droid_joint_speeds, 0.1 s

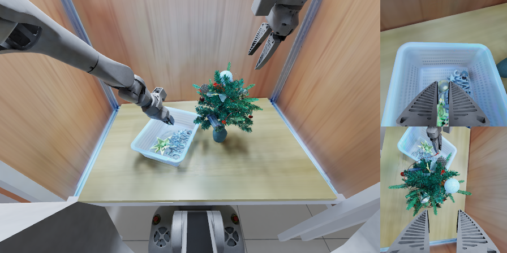R joints 80 -37 -149 -94 53 -16 58, 459 -212 456, 30 14 -94, 94 14 32, 67. L joints -39 28 153 -87 -134 11 4, 494 139 104, 40 -27 -88, -38 -92 11, 25. Base. Head 0 45. Camera -114 27 679, 71 0 -71, 0 -100 -1

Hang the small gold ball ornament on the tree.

[0.27, -0.29, -0.20, -0.11, -0.18, 0.13, 0.17, 0.43, -0.44, 0.08, 0.06, -0.40, 0.09, 0.12, 0.08, 0.85, 0.000, 0.000, 0.00, 0.00, 0.00]
